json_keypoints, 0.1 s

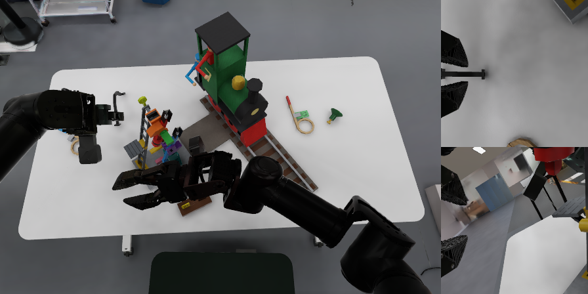R 319 234 192, -13 94 -30, -47 -33 -82, 44. L 606 342 48, 45 2 -89, -4 100 0, 22. Camera 161 -12 856, 39 1 -92, 0 -100 -1
{"right": {"points": [334.6, 120.9, 228.4, 333.5, 244.7, 218.1, 303.8, 223.6, 165.7]}, "left": {"points": [552.0, 340.1, 155.5, 604.8, 363.2, 48.2, 606.4, 321.2, 48.2]}}

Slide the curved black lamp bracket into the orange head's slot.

{"right": {"points": [334.7, 120.9, 228.4, 333.8, 244.9, 218.6, 303.6, 223.4, 165.2]}, "left": {"points": [554.9, 340.9, 149.3, 607.7, 364.4, 42.1, 609.5, 321.7, 42.1]}}
